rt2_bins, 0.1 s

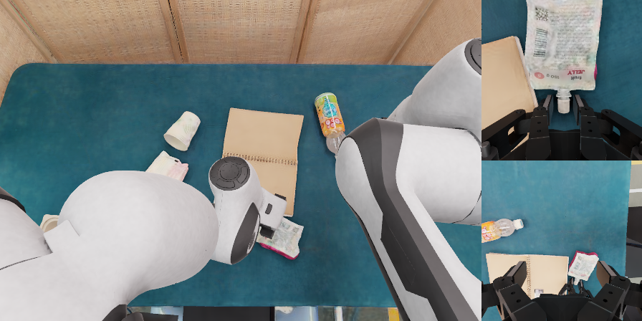R 380 -235 294, 0 0 -100, -100 1 0, 85. L 326 -35 21, -6 -17 -98, -95 31 1, 27. Camera 169 -10 868, 36 2 -93, 8 -100 1

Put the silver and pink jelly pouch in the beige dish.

0 128 128 128 128 128 128 0 128 128 128 129 127 128 255
